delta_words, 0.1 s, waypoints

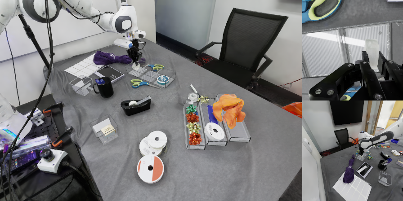R -137 559 986, 3 100 -8, -71 7 70, 19. Camera 632, -4 68 73, 100 6 0

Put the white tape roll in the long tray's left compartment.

R right 8 down 14 away 9 tipaway 1 tipright 2 close 19
